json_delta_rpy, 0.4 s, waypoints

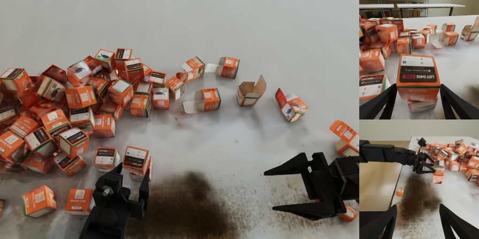R 463 -107 170, 0 96 -26, 100 0 1, 60. L 539 168 76, 93 -25 -26, -26 -97 1, 62. Camera 361 88 579, 53 -5 -84, -4 -100 4

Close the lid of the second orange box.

{"right": {"position": {"x": -0.2, "y": -0.1, "z": -0.4}, "grip": 0.67}, "left": {"position": {"x": -11.8, "y": 4.6, "z": 9.1}, "rotation": {"roll": 0.1, "pitch": -0.4, "yaw": 0.1}, "grip": 0.64}}
